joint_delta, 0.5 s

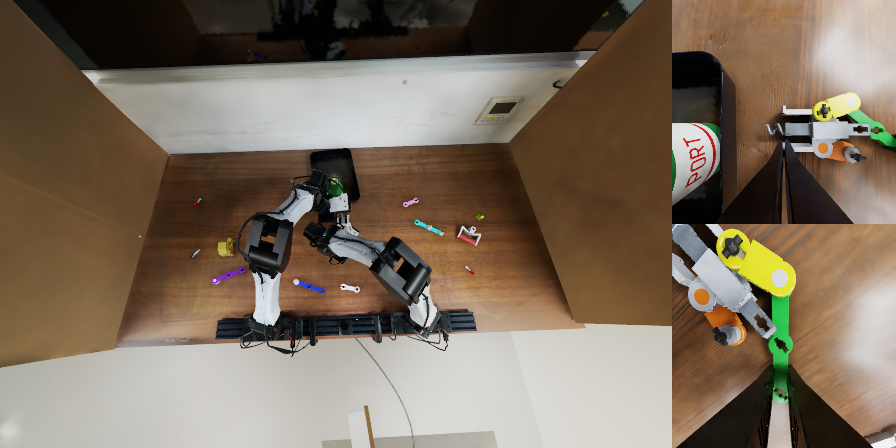R joints 51 120 77 -49 15 92, 272 11 17, 19 -18 -97, -65 -76 2, 14. L joints -20 127 90 -39 29 65, 407 15 39, 2 -52 -85, -100 -4 0, 3. Camera 28 26 910, 37 0 -93, -4 -100 -1

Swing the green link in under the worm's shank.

R500500498500504500515 L500498498505493497513
